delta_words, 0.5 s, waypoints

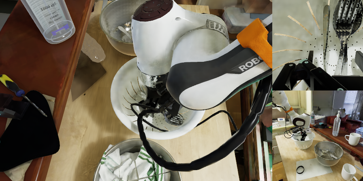R 79 529 207, 15 98 -14, -70 1 -71, 76. Camera 579, 0 89 45, 100 0 0

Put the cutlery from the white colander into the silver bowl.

R left 2 down 2 away 1 tipaway 0 open 1
